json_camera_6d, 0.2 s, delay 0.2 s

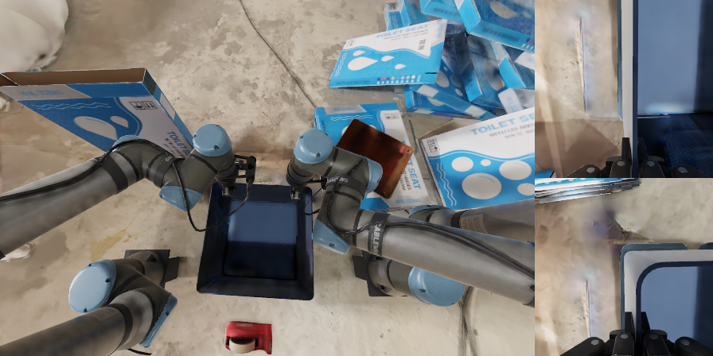R 94 40 698, 0 37 93, -6 93 -37, 7. L -126 28 701, 0 37 93, -5 93 -37, 7. Camera 968, 0 -33 -94
{"right": {"position": [0.094, 0.040, 0.698], "rotation": [0.998, 0.056, -0.021, -0.059, 0.927, -0.371], "gripper": 0.007}, "left": {"position": [-0.126, 0.028, 0.701], "rotation": [0.999, 0.050, -0.019, -0.054, 0.926, -0.374], "gripper": 0.007}}

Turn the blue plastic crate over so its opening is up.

{"right": {"position": [0.095, 0.040, 0.704], "rotation": [0.998, 0.055, -0.021, -0.059, 0.923, -0.380], "gripper": 0.000}, "left": {"position": [-0.128, 0.029, 0.707], "rotation": [0.999, 0.049, -0.017, -0.052, 0.925, -0.376], "gripper": 0.000}}
